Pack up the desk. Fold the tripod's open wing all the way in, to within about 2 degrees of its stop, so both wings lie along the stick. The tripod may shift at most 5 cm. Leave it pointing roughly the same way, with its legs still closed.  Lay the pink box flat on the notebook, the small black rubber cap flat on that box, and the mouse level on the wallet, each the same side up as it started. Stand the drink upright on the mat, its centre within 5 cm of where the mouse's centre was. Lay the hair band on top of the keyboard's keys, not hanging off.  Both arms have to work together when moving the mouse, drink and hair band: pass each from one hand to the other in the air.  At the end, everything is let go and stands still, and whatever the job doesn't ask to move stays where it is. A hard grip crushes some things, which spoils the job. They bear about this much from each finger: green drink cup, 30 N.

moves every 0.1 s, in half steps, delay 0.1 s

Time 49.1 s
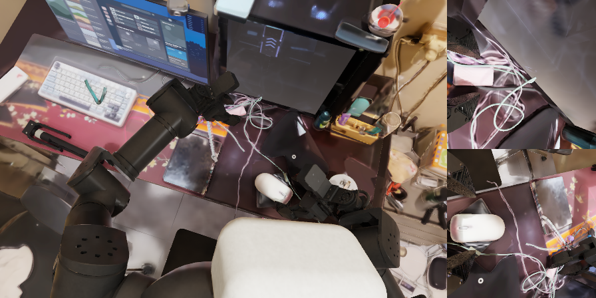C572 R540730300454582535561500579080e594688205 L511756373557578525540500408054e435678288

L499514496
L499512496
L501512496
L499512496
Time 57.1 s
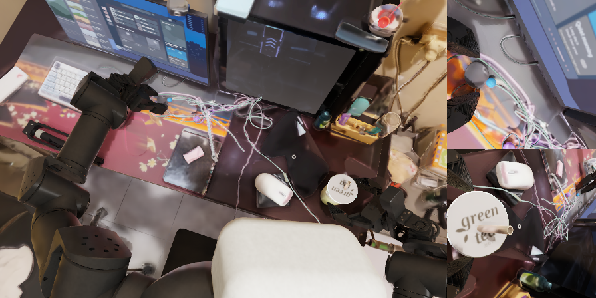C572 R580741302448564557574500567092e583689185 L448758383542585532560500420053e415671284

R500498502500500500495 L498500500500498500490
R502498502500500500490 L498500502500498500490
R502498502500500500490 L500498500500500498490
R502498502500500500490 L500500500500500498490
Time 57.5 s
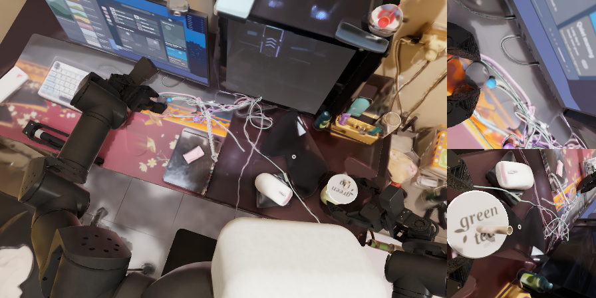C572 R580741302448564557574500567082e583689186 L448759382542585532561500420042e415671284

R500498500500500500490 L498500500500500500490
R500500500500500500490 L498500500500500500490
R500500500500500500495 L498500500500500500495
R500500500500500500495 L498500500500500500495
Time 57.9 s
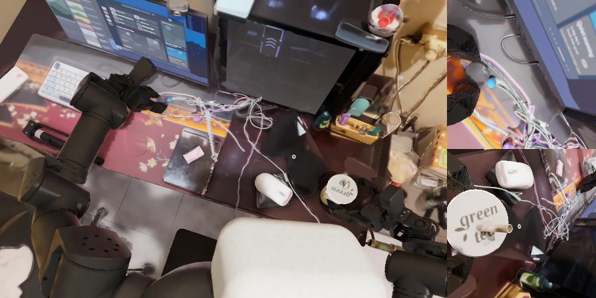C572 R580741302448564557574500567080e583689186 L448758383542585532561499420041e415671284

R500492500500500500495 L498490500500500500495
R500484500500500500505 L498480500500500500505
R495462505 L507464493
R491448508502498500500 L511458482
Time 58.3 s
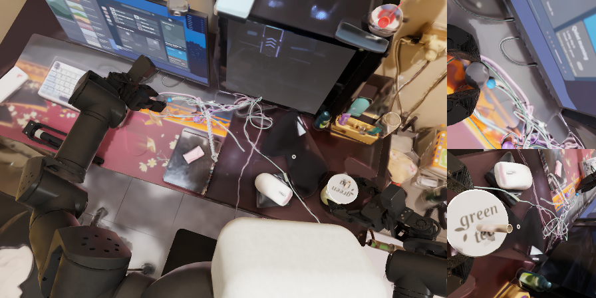C572 R579739302448565556574502567080e584689186 L448755382542585532561499421041e412670282

R478432523502494500500 L520456457
R470422532502494498500 L529460437
R444422545506490497500 L542474411
R425434547504488499500 L549482395e474526419
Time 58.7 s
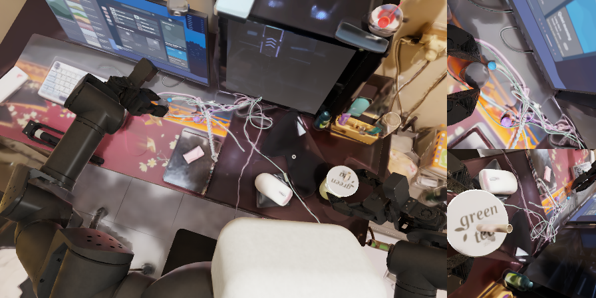C572 R573725307447565554572501569080e585690191 L453747371542585532562500421041e406671273

R405454545502488500500 L553488384e484530414
R396468544504488499500 L556488386
R385482538504488501500 L554488388
R385488536502488502500 L556488388
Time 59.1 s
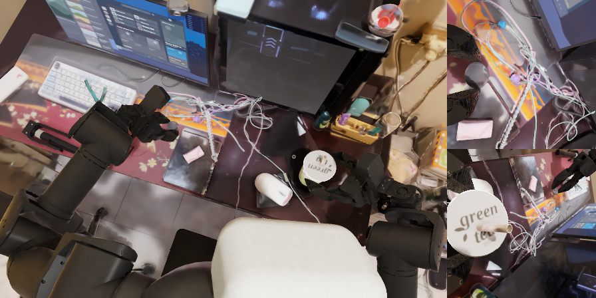C572 R557720314443565551567501574080e585691200 L461745351541585532561500421041e403675259

R394490530502488500500e487504549 L553492404
R410490529502490500500e493502546 L547496424
R437494520502492500500 L534500453
R456494515 L526502475
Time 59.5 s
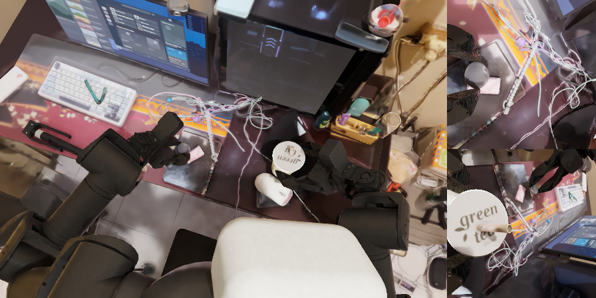C572 R538719320440565547562501578080e582692209 L470744334542585532561500421041e404679248

R479496508 L514504489
R491496504 L507502493
R501496504 L504500497
R501496504 L504500497
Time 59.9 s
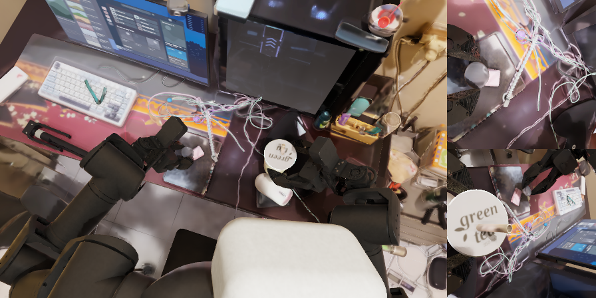C572 R534719321439565546561501579080e580693211 L472745332542585532561500421041e405679247

R501496504
R499498504
R498498502
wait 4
L505506503
L509514506
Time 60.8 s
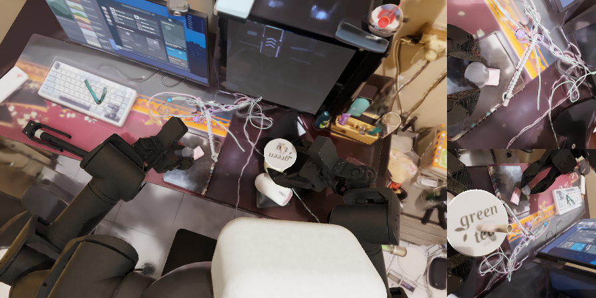C572 R533719321440565547561500579080e580693212 L473745332542585532561500420041e405680247

L514524508
L514528508
L511528506
L507526505
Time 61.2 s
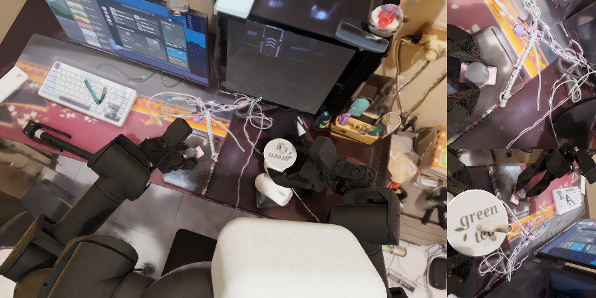C572 R533718321440564547561500579080e580693212 L475749333542585532560500420041e407681247

L503518504
L500512502
L498504502500498500515
L498502502500500500515
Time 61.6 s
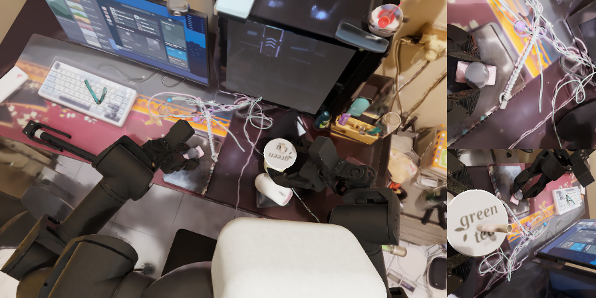C572 R533718321440564547561500579080e580693212 L476753333542585532561499420042e408682248

L498500502500500500512
L496500501500500502505
hold
hold
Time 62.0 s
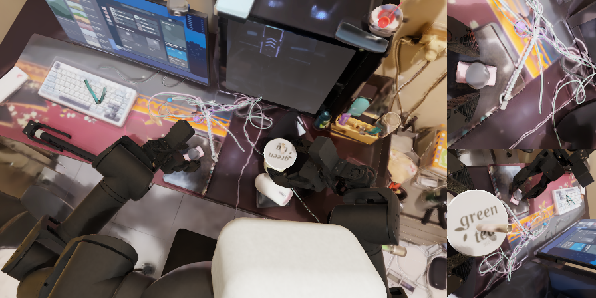C572 R533718321439564547561500579080e580693212 L476753333542585532561500421055e408682248

L500492502
L500482502
L514464497503504495537
L525450493504510491537
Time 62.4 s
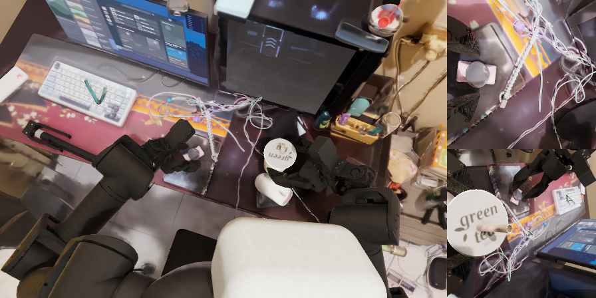C572 R533718321440564547561500579080e580693212 L477749333543584532560500420063e407681248

L547444479507520482529
L566438471510526478512
L580442458509534474500
L593442454512538469500
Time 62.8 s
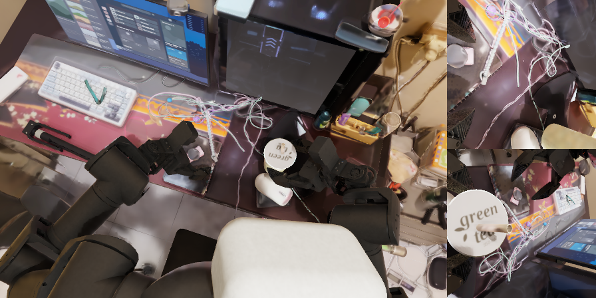C572 R533718321439564547561500579080e580693212 L491737327562574527543496410093e404679246

L595450455512540467500
L599454455510540468500
L586464471509534474500e521516516
L580468481508530476500e533524522
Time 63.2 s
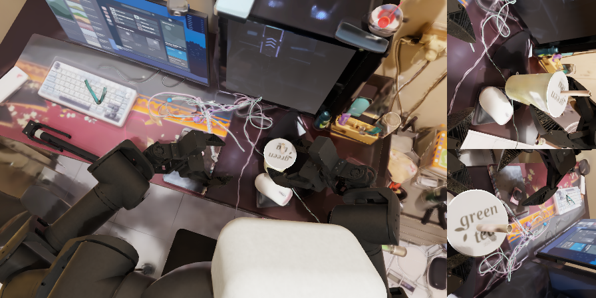C572 R533718321440564547561500579080e580693212 L509727320581557513518498402093e403678247

L560478493505520483500
L539488501504512489500
L521496502503506493500
L506500501
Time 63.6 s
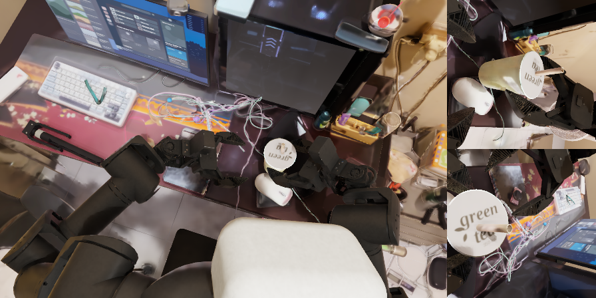C572 R533718321440564547561500579080e580693212 L520723318588547504504500400093e407681250

hold
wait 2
L513506502
L525510503
L545514504
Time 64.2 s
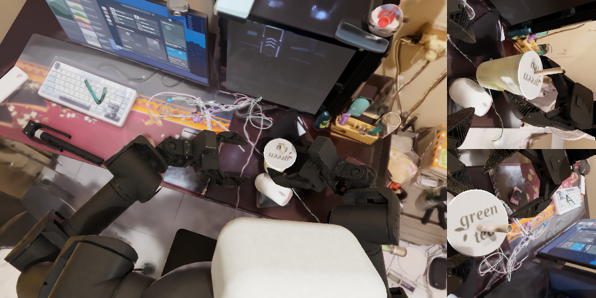C572 R533718321440564547561500579080e580693212 L522723318589546504504501400093e409682251

L560518503
L569516501
L569514501
L557506501
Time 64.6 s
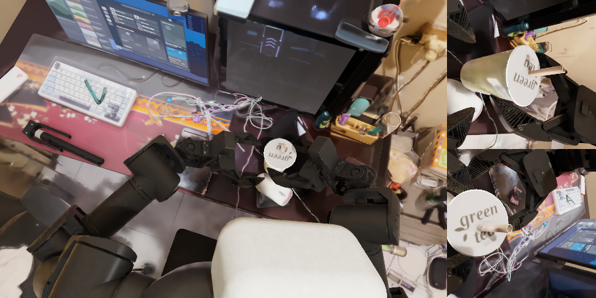C572 R533718321440564547561500579080e580693212 L533727319588547504504500400093e417686254

L543502500
L527500501
L516500501
L507502503498500502495
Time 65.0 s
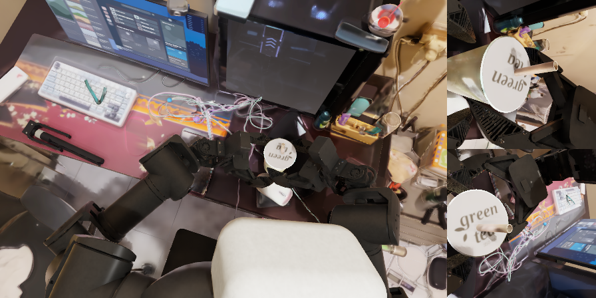C572 R533718321440564547561500579080e580693212 L541727319589546504504500400093e422689257

L502502502498500502495
L502500500500500500495
L502500500500500500490
L502500500500500500490
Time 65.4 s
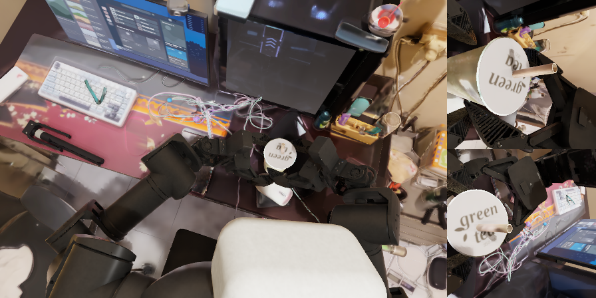C572 R533718321440564547561500579080e580693212 L541727319588547503504500400087e423689258

L502502500500500500490
L500500500500500500490
L500500500500500500490
L500500500500500500490
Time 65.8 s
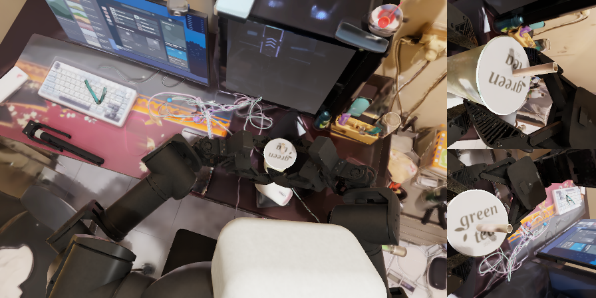C572 R533718321440564547561500579080e580693212 L541727319588547503504500400075e423689258

L500500500500500500490
L500500500500500500490
L500500500500500500495
L500500500500500500495
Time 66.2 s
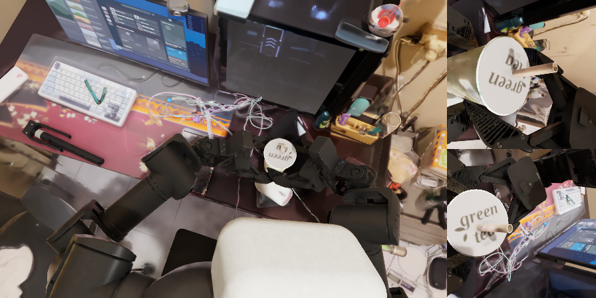C572 R533718321440564547561500579080e580693212 L541727319588547503504500400071e423689258

L500500500500500500495
L500500500500500500505
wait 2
R500500500500500500514
R500500500500500500513
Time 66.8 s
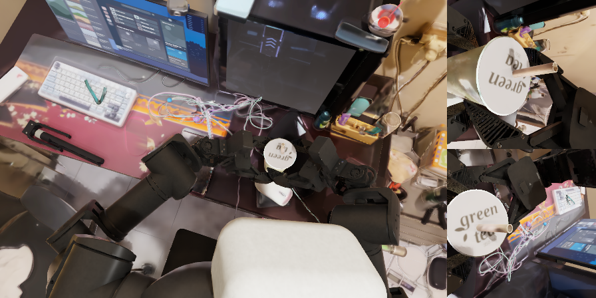C572 R533718321440564547561500579080e580693212 L541727319588547503504500400071e423689258

R502500500500500500511
R502500500500500500505
R507496497e522494500
R513490491e530492496
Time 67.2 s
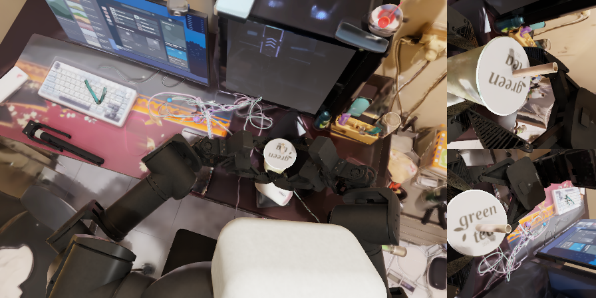C572 R533718321439564547561500579092e581693211 L541728319588547503504500400071e423689258

R527478483 L491498504
R534466475 L481498506
R551458466 L456500516
R562452460 L439498522500496500500
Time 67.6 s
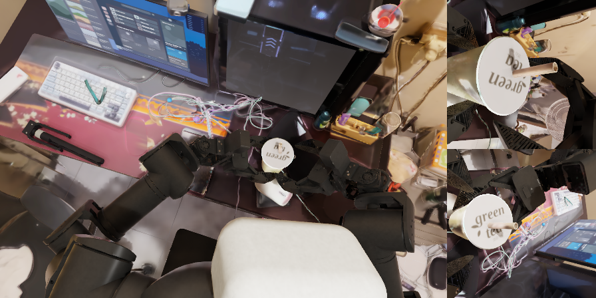C572 R538712317439564547561500579092e587691209 L539727320588547503503500400071e421688257

R566456463 L411502535500488502500
R563460466 L398502540500484500500
R548474475 L385504546502478500500
R535484481 L377506550500474502500
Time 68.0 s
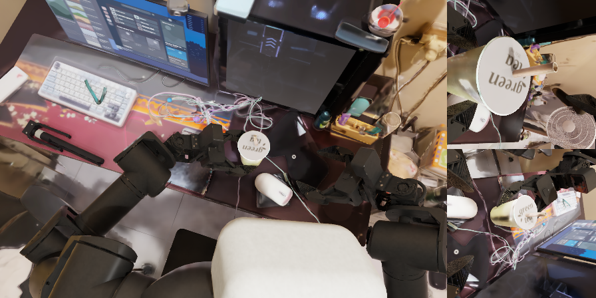C572 R551703309439564547561500579092e593688204 L519727328588546512514500401071e412684251

R516494489 L373508551500470502500e469486443
R507498497 L374502553502470500500e481490443
L373504551500470500500
L370506553498468502500
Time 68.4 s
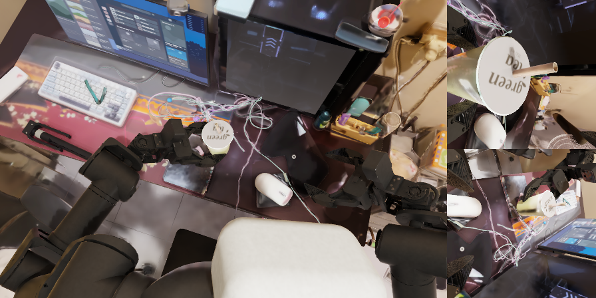C572 R553702308439564547561500579092e595687202 L494729337583547529533500406071e406681241

L372506553500468500500
L371506551500470500500
L371512549500470500500
L373512549500468502500e510506478
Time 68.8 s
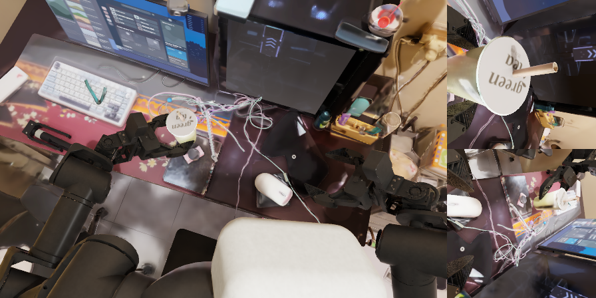C572 R553702308439564547561500579092e595687202 L472730346577547544550500413071e404679236

L376526546500468500500e519514484
L380534543500470500500
L397548536500474500500
L416552530500478500500
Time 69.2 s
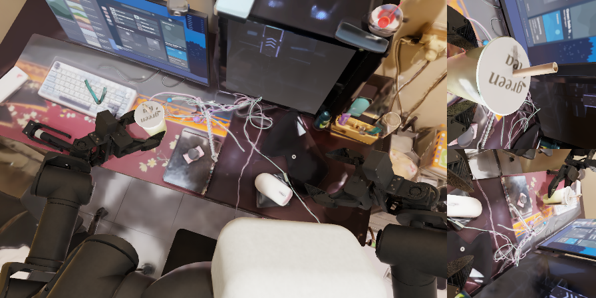C572 R553702308439564547561500579092e595687202 L448736355566547559567500425071e406680234

L446554518500486500500
L466546513500490500500
L487534507
L496526503
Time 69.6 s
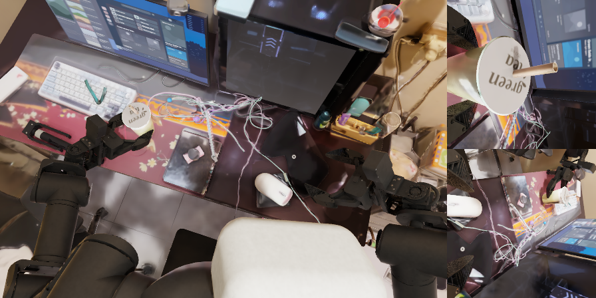C572 R553702308439564547561500579092e595687202 L438747358560547565574500432071e409683236

L500516502
L500510502
L500504502500500500522
L500500502500500500522
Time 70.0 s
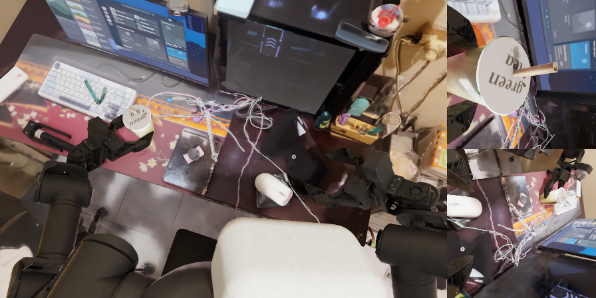C572 R553702308439564547561500579092e595687202 L438749358560547565574500432074e410684237

L500500500500500500518
L500500500500500500508
hold
hold
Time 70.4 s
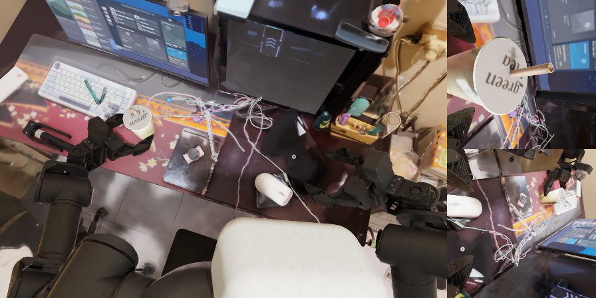C572 R553702308439564547561500579092e595687202 L438749358560547565574500432093e410684237

L495496493
L490492488
L477484476
L468478470
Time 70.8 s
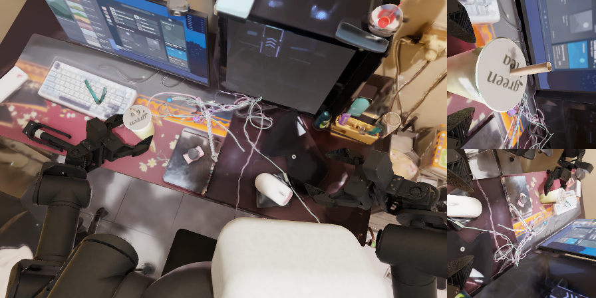C572 R553702308439564547561500579092e595687202 L437747357560547565573500432093e409683235

L455462458
L448450451
L448444451e485474444
L453442456e490476449
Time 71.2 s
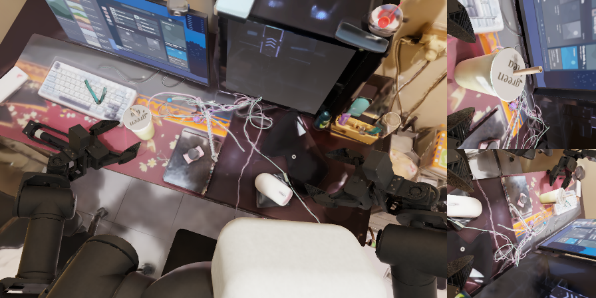C572 R553702308439564547561500579092e595687202 L430739348560547565573499432093e405678227

L466454470
L475466478
L488484488
L493496495
